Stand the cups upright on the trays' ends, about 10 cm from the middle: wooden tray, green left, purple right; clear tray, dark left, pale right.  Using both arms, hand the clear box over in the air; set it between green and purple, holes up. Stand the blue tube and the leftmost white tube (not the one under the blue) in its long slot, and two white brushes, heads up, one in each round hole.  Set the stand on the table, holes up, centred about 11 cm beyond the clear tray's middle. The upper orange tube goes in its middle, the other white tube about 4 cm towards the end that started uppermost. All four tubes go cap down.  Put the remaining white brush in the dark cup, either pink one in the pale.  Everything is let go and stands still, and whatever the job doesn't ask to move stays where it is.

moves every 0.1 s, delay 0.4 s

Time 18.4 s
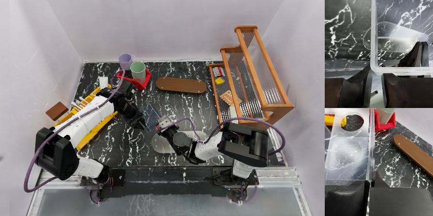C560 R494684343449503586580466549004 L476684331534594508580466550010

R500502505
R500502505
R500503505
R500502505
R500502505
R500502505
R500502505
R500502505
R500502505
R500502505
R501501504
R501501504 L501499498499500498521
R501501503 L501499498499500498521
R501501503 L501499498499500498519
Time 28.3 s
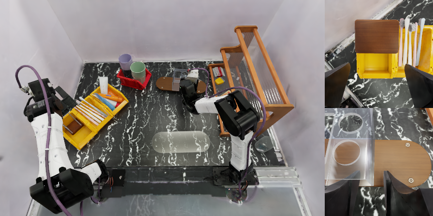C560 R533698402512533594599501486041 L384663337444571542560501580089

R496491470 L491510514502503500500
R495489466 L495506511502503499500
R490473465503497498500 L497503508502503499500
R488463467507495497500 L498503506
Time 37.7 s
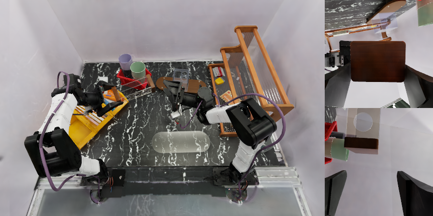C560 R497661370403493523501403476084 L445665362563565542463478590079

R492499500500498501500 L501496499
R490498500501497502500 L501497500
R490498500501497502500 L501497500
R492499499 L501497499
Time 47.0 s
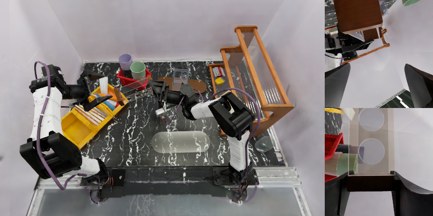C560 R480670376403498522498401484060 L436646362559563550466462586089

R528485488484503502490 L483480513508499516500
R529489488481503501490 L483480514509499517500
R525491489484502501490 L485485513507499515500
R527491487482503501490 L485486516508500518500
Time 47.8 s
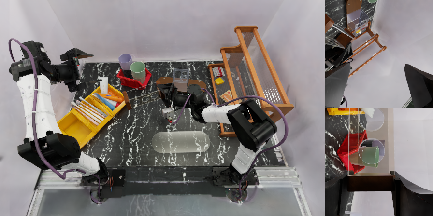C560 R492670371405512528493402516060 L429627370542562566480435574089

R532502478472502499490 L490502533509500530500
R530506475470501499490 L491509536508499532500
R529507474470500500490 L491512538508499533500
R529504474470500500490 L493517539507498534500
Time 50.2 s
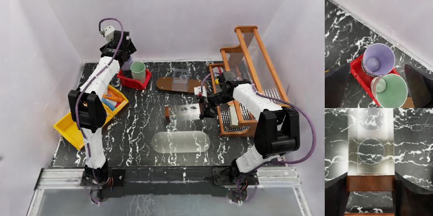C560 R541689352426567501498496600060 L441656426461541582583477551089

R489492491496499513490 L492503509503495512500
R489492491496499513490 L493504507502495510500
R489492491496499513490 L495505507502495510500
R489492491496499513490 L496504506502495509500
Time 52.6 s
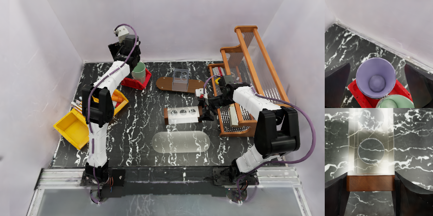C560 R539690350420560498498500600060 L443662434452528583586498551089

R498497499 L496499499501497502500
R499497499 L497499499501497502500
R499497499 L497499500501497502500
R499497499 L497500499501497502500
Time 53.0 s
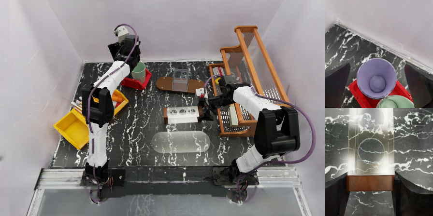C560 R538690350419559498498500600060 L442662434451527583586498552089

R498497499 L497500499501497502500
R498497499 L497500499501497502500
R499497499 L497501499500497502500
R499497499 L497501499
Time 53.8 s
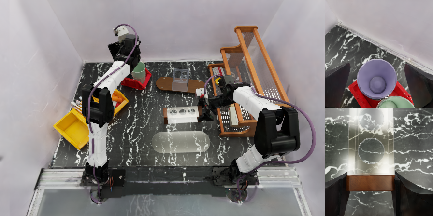C560 R538689350419558498498500600060 L442661434450526582585498553089

R493505502 L499517502
R491507503500500500490 L499525502
R490509504 L498533501
R491508502 L498536501
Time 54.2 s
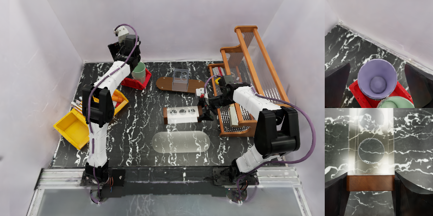C560 R538689350419558498498500600060 L442662434449526582585498553089

R493506501 L498533501
R495504500 L498525500
R496503499 L498519500
R496514498 L498512500
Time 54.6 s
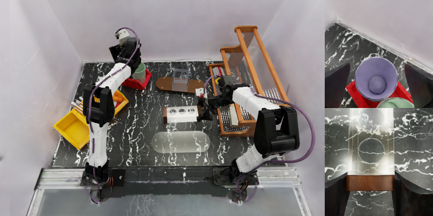C560 R537691351419558499498498600060 L442668435449526582585499553089

R496524498 L498508500
R496530498 L498508499
R495530500 L498508498
R495522503 L498509497
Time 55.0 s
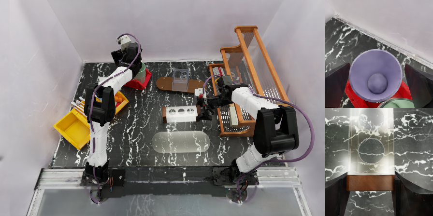C560 R537691351419558500498498600060 L442673435449526582585498553089

R495517504 L498509498
R495511503 L498507498498500501460
R496508501 L498506498498500501460
R497507499 L498506498498500501460
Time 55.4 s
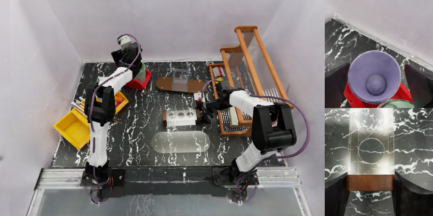C560 R537700350419558498498500600060 L442674435449525582585498553089

R497506499 L498506498498500501460
R497506498 L498506498498500501460
R497506498 L499506498498500501460
R497506498 L498506498
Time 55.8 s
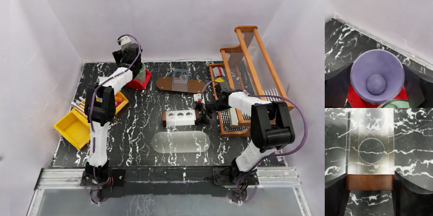C560 R537701351418557500498498600060 L442674435449525582585498553077

R497506498 L498506498
R498506498 L498494498
R498506498 L498481498
R500506498499500498528 L498469498
R501505499499501497528 L498458497
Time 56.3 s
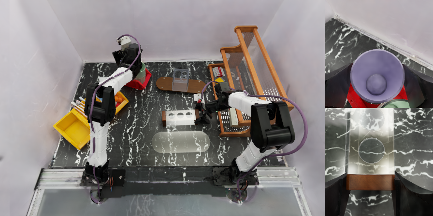C560 R536701351418557500498498600060 L442674435449525582585498553077

R502505499499500497527 L498452498
R502505498498500497500 L498451497
R502505498498500497500 L503452504504502499490
R502505498498500497500 L507455512508504499490
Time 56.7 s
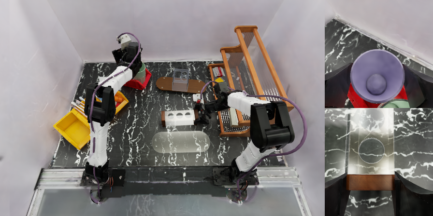C560 R535701351417556499498498600084 L442669436449526582585499553077

R502505498499501497500 L507474512506504499490
R515496498499501497500 L514484520509507499490
R527488498499501497500 L521486527513510498490
R528486498498500497500 L521484526514510498490
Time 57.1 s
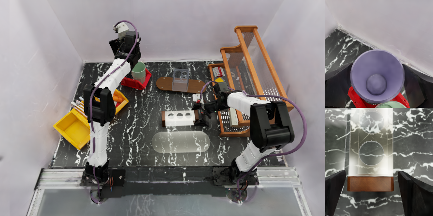C560 R535702351417556499498498600087 L443653437449522584585495553077

R534477502501502499500 L531478521516513497490
R534471503502502500500 L539472514516515497490
R533473500501502501500 L540470510516516497490
R534467503503505503500 L545477505514517498490
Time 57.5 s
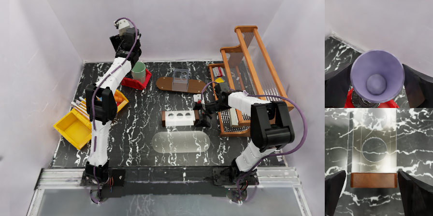C560 R540700351418557499499500600087 L447654444455516588588491547077

R533464505504508505500 L546485501512518499490
R534462505505510507500 L546485498511519499490
R530461504506512508500 L549480494511520499490
R525461503507514509500 L551473491512520498490
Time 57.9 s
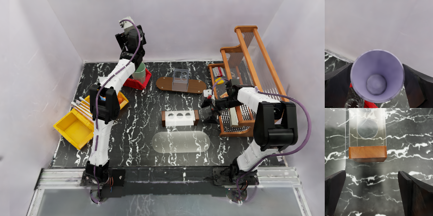C560 R549695354417555504503498600087 L456650447465507594592485535077

R519462500507514509500 L551469489513520498490
R513467496506514509500 L551466486513520498490
R510474493503515509500 L551464484513521498490
R509477495503515509500 L550462483512520498490
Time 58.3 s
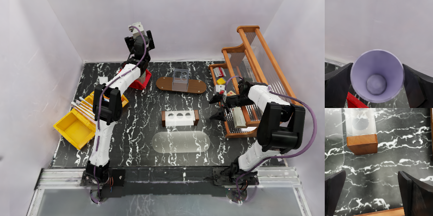C560 R557687356413548515515495599087 L470656446481505598597485520077

R510480501504513506500 L536459486511516498490
R510480504505512505500 L536458485511516497490
R509482505506512504500 L537461484511516498490
R508484502505512505500 L543464482511518498490
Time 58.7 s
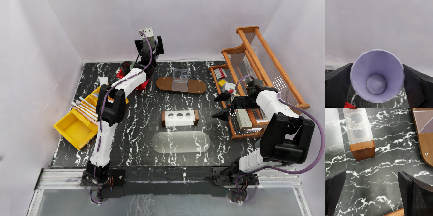C560 R557680353411538526526495596087 L485658444499501600599485502077

R508485503505510503500 L536465483510515498490
R508485504505510503500 L539467483510516498490
R508486505505510503500 L540471483509517498490
R508486504506511503500 L544474483509519499490
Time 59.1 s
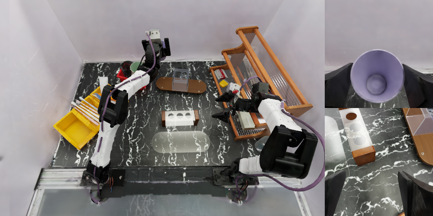C560 R558676351412532535535494593087 L496657441512498599598485488077

R506488503504509502500 L536476486508515499490
R505490503503508503500 L539478486508516499490
R505491503502509503500 L542480486508517499490
R504492500501510504500 L547482486509519499490
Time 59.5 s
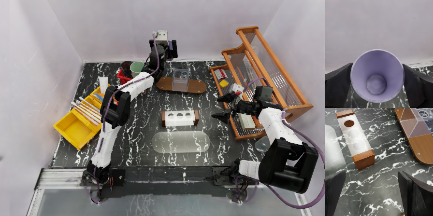C560 R558673351413526543542493590087 L508654437525494597596486474077

R505492501502509502500 L538483488508516499490
R505490503503510502500 L541484486508516499490
R505491503502511503500 L542483485507517499490
R505492501502512504500 L546481484508518499490
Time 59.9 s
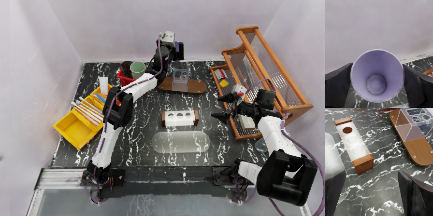C560 R557671349414522547547493588087 L519654433538492592591488461077

R506492503502511502500 L537482485507515499490
R506489505503513502500 L538488482505516501490
R506489505503516504500 L539494481503517503490
R505489502503519505500 L544495481503518504490
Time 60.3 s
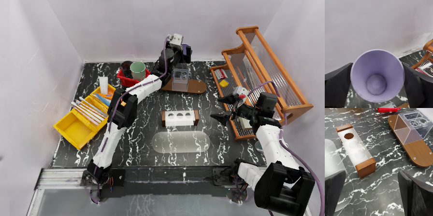C560 R556669347416516551551494586087 L531654430551489586585489448077

R506489505503517504500 L535496483502515504490
R505484506504518505500 L534504479499515507490
R506484506503520507500 L533510475496515510490
R505487504503521508500 L531509476496514510490
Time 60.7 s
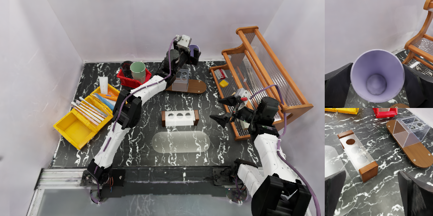C560 R555666344419510558557495582087 L543654425563487576576492436077

R506483503504522509500 L522516473493511514490
R507481505504523510500 L513525470489508518490
R509485507503522510500 L503533470486505521490
R511489509501520509500 L496530471486503521490
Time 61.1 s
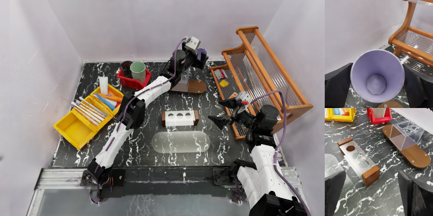C560 R553663342423505564563496577087 L552657421571494570569495428077

R514494512500518507500 L493511477490502515490
R516496513500516505500 L493497484496501508490
R515498512499514503500 L493488491
R514499512500512502500 L494485495
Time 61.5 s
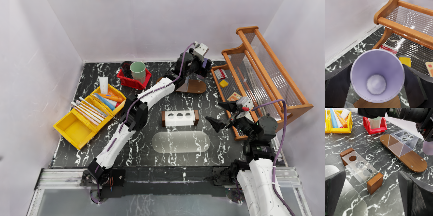C560 R550658339429496571571496571087 L556675412574521563565498424077

R512498511500511502500 L497479498504500498490
R512498510500510502500 L499478499505500497490
R511498510500510502500 L499482500504500497490
R511498510500510501500 L499485500504500497490
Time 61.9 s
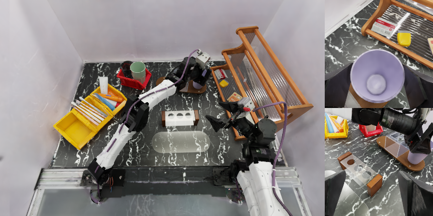C560 R551658339432495573574498568087 L554682409573530561565498424077

R512498510500510501500 L498487499503500498490
R512498510500510501500 L498490498
R512498510501510501500 L498493498
R512498510501510501500 L497496498
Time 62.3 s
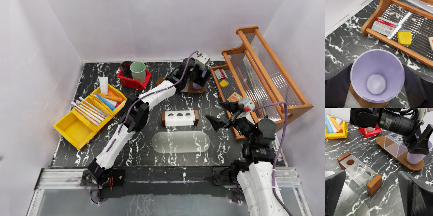C560 R551658340433495574574499567087 L555682409573528562565499424077

R512498510501510501500 L497496497
R512498510501510501500 L497496497
R512498510501510501500 L497496497
R511498509501509501500 L497496497
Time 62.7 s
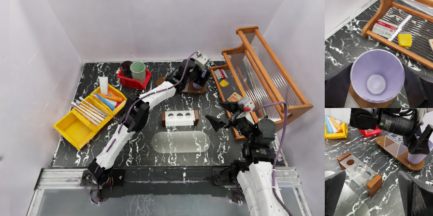C560 R551658340433495574574499567087 L555682409574525563565499424077

R509498507501507501500 L497496496
R507498505501505501500 L497496497
R505497504501504501500 L497496497
R505497504501504500500 L497496496
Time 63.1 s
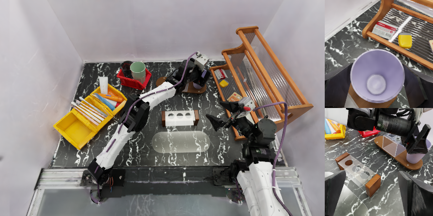C560 R553658341436495576577499564087 L555682410574524563565499424077

R505496504501504500500 L497496497
R505496504501504500500 L497496496
R505497504501504500500 L497496496
R505497504501504500500 L497496496
R505497503501504500500 L497496497
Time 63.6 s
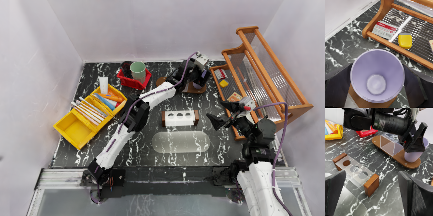C560 R553658341436495577577500564087 L555682410574524563565499424077

R504496503501503500500 L497496497
R504497503501503500500 L497496497
R504497503501503500500 L497496497
R504497503501503500500 L497496497
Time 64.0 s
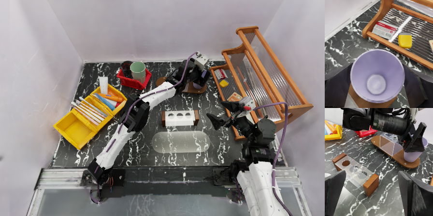C560 R553658341437495577578500563087 L555682410574524563565499424077

R504497503501503500500 L497496497
R504497503501503500500 L497496497
R504497503501503500500 L497496497
R504497503501503500500 L497496497
R503497503 L498497498
R502498502 L499496499
R501497501 L500496499
R501497501 L500496500
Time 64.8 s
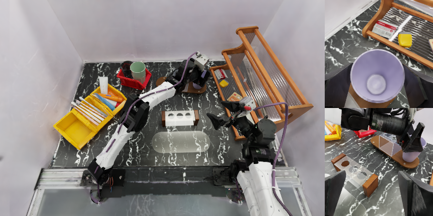C560 R554658342438495578579500562087 L554682409573526563565500424077

R501497501 L500496500
R500498500 L500496500
R500498500 L500496500500500500514
R500498500 L500496500500500500514
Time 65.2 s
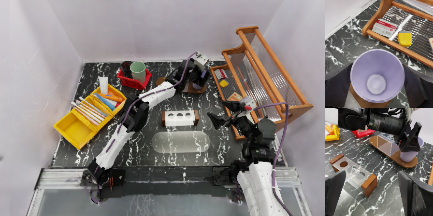C560 R554658342439495579579500561087 L554682409573526563565500424077

R500498500 L500496500500500500513
R500498500 L501493500
R500498500 L502490501503500497500
R500498500 L502489502503500497500
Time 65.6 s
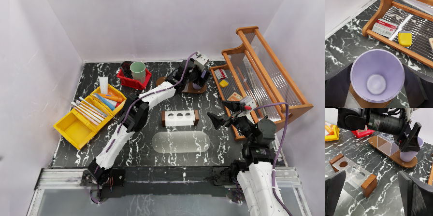C560 R554658342439495579579500561087 L554683409573527563565500424088

R500498500 L502489502503500497500
L497470498503500496500
L492454493503500496500
L485439489503500496500
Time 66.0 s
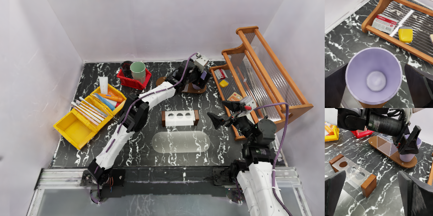C560 R554658342439495579579500561087 L553685408573530562565499424089

L481427487504499496500
L470438489503494496500
L461461491500489497500
L454484494496484499500
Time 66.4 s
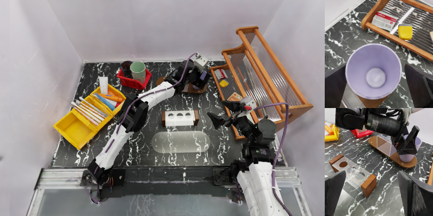C560 R554658342439495579579500561087 L551678405572530562565499424089

L453494498495482498500
L451494502495480497500
L448490503496479496500
L448484503497478494500
